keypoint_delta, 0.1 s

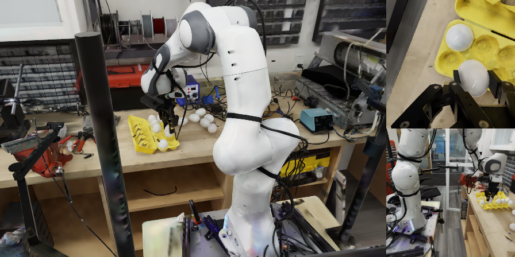R -112 680 1140, 2 100 -2, -62 3 79, 43. Camera 772, 0 51 86, 100 0 0

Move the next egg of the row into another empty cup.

R519511472464502534527499478
